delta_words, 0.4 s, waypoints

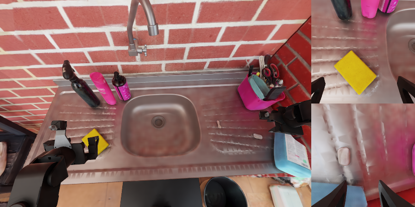R 496 523 193, 4 99 11, 22 -11 97, 43. L -266 446 115, -4 74 67, 100 -1 6, 99. Base. Camera 598, -1 86 51, 100 1 0

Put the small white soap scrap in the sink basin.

R left 11 down 34 near 23 tipnear 6 cw 3 tipleft 2 close 2 L right 0 B500500500
